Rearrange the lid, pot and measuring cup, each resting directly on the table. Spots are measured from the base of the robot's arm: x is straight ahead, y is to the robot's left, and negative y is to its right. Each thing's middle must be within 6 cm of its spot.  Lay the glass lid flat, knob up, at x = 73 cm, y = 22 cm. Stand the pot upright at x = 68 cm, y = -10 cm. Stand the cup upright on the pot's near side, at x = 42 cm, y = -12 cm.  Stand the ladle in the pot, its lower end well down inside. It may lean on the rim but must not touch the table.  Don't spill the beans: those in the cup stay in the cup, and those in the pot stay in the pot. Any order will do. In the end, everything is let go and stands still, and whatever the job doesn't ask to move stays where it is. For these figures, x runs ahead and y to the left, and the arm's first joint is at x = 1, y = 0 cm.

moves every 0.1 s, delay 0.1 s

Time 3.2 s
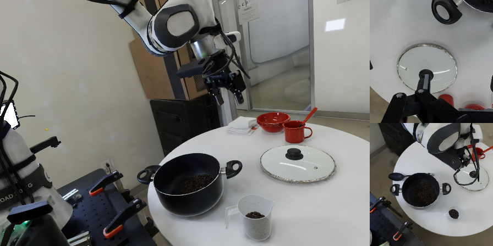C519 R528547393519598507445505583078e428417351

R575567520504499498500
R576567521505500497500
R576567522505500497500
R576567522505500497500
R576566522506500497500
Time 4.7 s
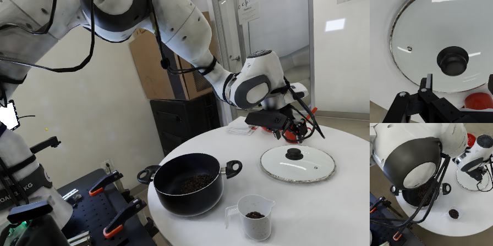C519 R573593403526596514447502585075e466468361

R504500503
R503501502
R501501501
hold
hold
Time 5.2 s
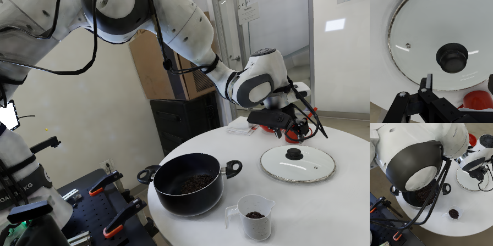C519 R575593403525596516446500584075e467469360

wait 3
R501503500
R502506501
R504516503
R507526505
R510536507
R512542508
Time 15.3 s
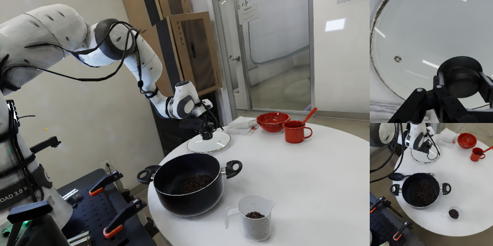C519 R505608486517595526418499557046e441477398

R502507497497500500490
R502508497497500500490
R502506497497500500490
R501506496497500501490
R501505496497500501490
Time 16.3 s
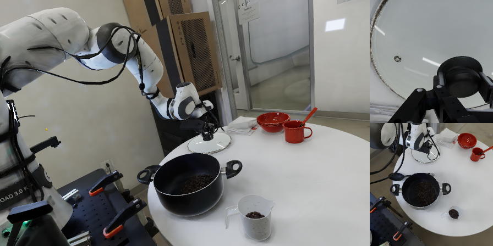C519 R505610487517595526418499557046e441479398

R499505495
R499504496
R499504496
R499504496
R499504496
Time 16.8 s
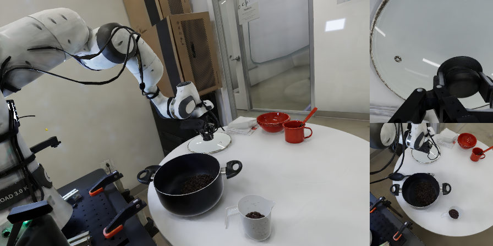C519 R505610487516596525418499557046e441479398

R499504496
R499504496499500500523
R499504496499500500523
R499504496499500500523
R498503498500500500515
R496501502501500500506
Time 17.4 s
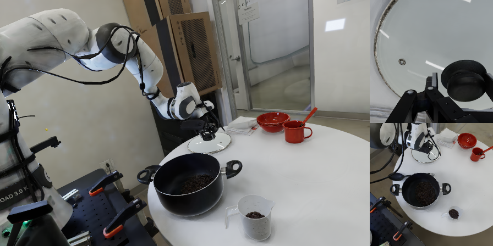C519 R506611485517596523418501557066e440479399

R496499503
R496500503
R497499502
R498499502
hold
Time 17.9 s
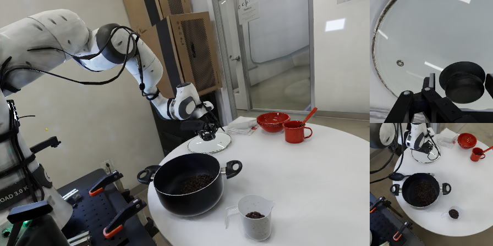C519 R505611485517596523418501557069e440479399

hold
hold
R499494501
R500488500
R498476492500503501500
R497464483499506502500
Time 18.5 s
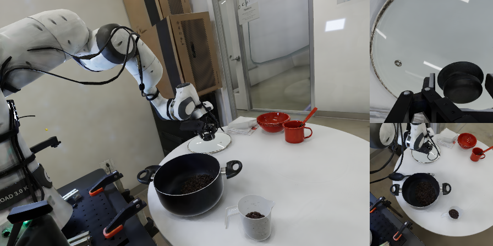C519 R505611486517596524418501557069e440478399

R492454460498512504493
R488449440497517506493
R483449420496519506492
R479450409496519507500
R475452403496518506500
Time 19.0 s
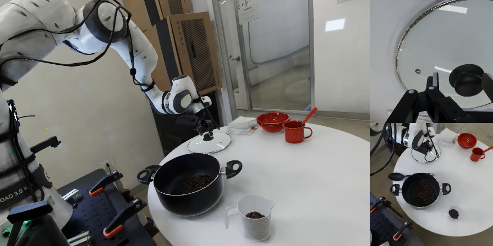C519 R503601473517597520428498569060e439463395

R473454401497518506500
R472456401497517506496
R471458401497517506500
R472459403497518506494
R472459405497519506500
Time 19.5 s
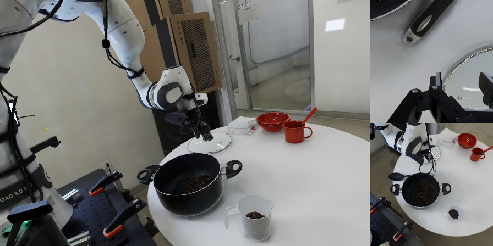C519 R496590441513598513444497583054e436441384

R473461406498519505495
R473463407498519505500
R473468407498520505494
R473472408498520505500
R474478409499520505495
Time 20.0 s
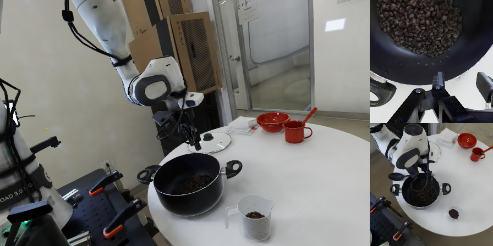C519 R488582408509599505465498593046e431426370

R474483410499520505500
R475489412499520505500
R477493414499519505500
R480497426499516504500
R483499436500513503500
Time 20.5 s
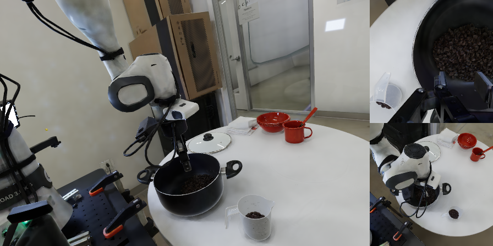C519 R479581375502600500490500600044e429419357

R488498456500509502500
R491497470501506501500
R495495486501503500500
R498493495
R499493499
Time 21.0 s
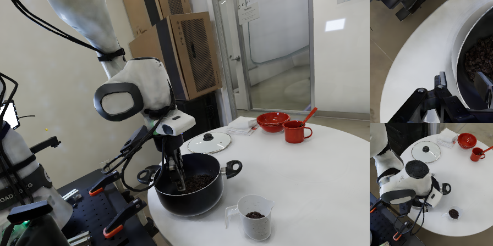C519 R475583360499600498502502600044e431418352

R500493500
R500493500
R500493500
R500493500
R500494499
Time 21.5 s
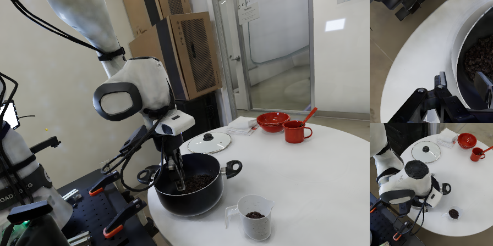C519 R475582360500600499502501600044e430418352

R499496499
R499498499
hold
hold
R499502501
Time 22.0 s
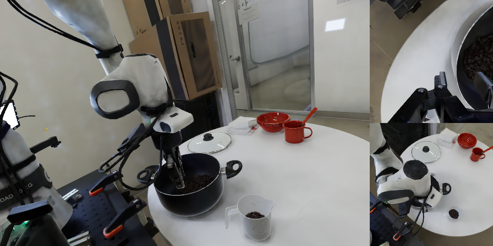C519 R475581360501600500501500600044e429417351

R499502501
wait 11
R502505501
R503509501
R504520502
R505530501
R506541500
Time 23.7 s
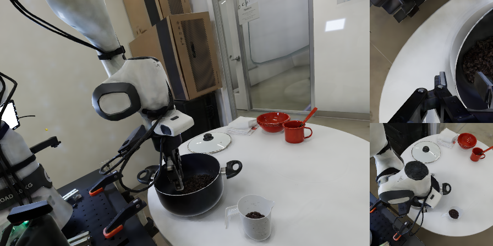C519 R474583360499600500502500600044e432419351

R506549499
R506546499
R506541500
R507532500
R508523501
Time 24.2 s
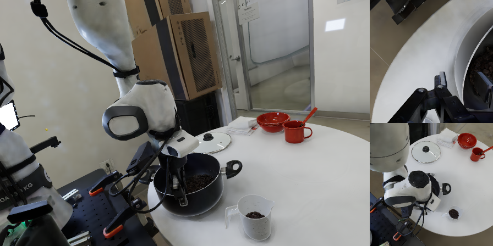C519 R474597360497600500503500600044e446429352

R508514501500498497500
R507507501500498497500
R506502500500498497460
R506500500500498497460
R506499500500498497460
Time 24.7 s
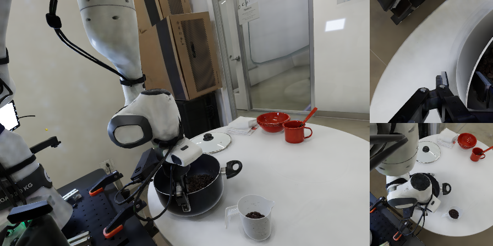C519 R474602360497600500503500600035e451434353

R505499500500498497470
R504500499500498498480
R502500499500499499490
R501500498
hold
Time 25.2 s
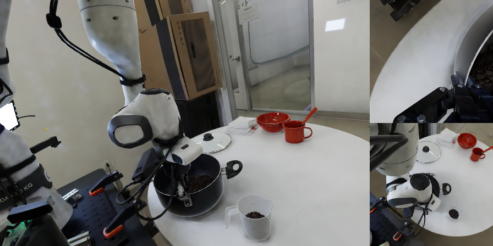C519 R476602361499600500502500600004e451434353

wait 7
R499497499
R499494499
R499485499
R499475499
R499466499
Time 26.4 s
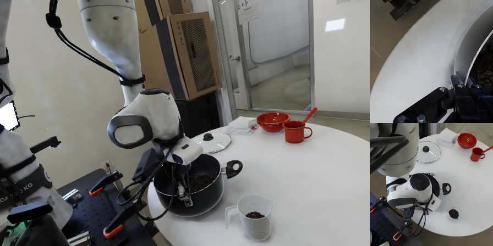C519 R476602360500600500501500600004e450434353

R499458500
R498458502
R496461504
R496469505
R495474507
